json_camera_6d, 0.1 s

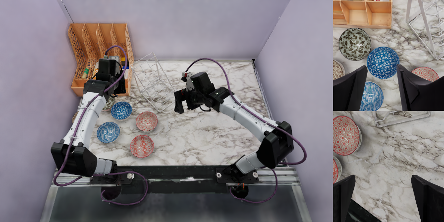R 84 -27 904, -51 -2 86, 81 -34 47, 92. L -236 -111 881, -7 -29 96, 100 -4 6, 51. Camera 961, 0 -49 -87
{"right": {"position": [0.084, -0.027, 0.904], "rotation": [-0.284, -0.939, -0.193, 0.814, -0.343, 0.468], "gripper": 0.092}, "left": {"position": [-0.236, -0.111, 0.881], "rotation": [-0.023, -0.958, -0.287, 0.997, -0.042, 0.059], "gripper": 0.051}}

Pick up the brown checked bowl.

{"right": {"position": [0.084, -0.027, 0.904], "rotation": [-0.284, -0.939, -0.193, 0.814, -0.343, 0.468], "gripper": 0.092}, "left": {"position": [-0.270, -0.086, 0.892], "rotation": [0.032, -0.975, -0.220, 0.991, 0.003, 0.131], "gripper": 0.049}}
